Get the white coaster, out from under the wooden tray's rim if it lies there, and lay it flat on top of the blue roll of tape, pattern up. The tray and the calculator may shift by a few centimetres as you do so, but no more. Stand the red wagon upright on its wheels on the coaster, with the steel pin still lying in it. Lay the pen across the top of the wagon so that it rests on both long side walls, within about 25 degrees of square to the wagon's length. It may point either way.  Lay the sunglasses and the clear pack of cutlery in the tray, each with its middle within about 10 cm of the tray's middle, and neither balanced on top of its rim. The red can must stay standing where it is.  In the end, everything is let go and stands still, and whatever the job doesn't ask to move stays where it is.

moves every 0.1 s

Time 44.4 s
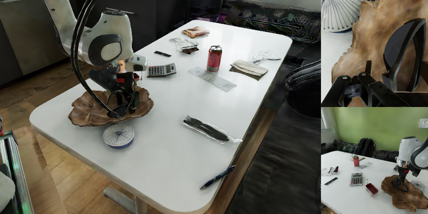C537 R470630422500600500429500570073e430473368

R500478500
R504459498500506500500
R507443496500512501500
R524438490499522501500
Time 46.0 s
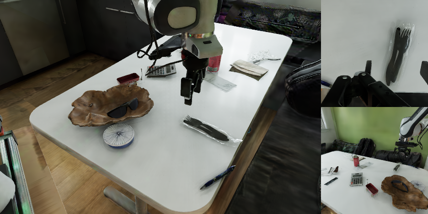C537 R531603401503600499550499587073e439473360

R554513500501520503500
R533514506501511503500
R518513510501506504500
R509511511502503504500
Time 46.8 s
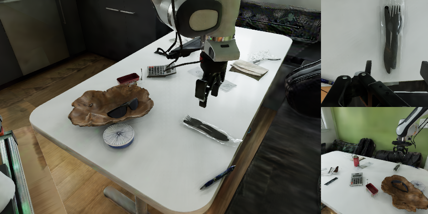C537 R541605401502600499562500579073e445479363

R503506505
R503504503
R501501501
hold
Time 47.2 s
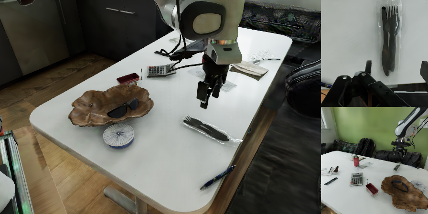C537 R543607401500600500562500578073e447482364

R498498500
R498498500
R498498500
R498498500
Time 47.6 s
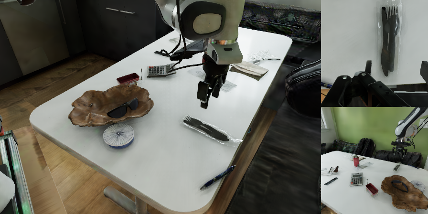C537 R543607402500600500561500579073e448482364

R498498499
R498498499
R498498499
R498498499
R498508500
R498518500
R499536500
R501552500
R504560500500499498500
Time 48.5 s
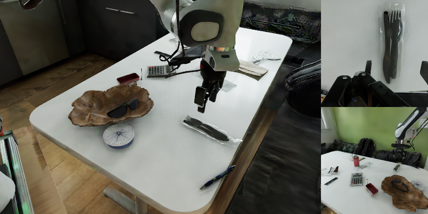C537 R541614402498600500561501579073e449484365

R507561500
R508553501500499497500
R509544502
R511533503
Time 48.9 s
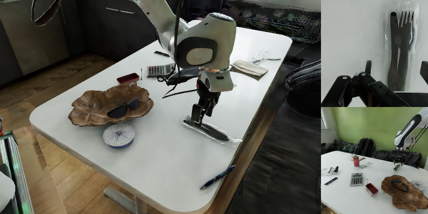C537 R540628401498600500560501580073e454491368

R511527504
R511523503
R511522503
R510522503
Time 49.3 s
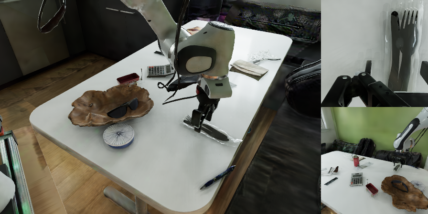C537 R540633401498600500561501580073e455494369

R510522503
R509519503
R509516502
R509512502
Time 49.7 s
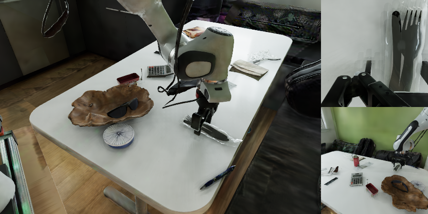C537 R540636402498600500561501580073e457496370

R509509502
R509507502
R509506502
R507507502500500498489
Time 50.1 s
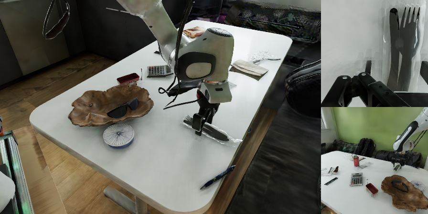C537 R541637402499600500560500580072e457497370

R505506501500500499489
R503504501500500499493
R503503501
R502502501
